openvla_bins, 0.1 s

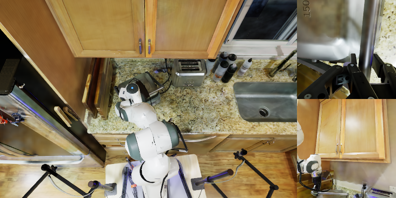R -116 24 1404, -7 25 97, 51 84 -18, 28. Camera 1438, 0 -47 -88

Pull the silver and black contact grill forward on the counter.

128 128 126 128 128 128 152
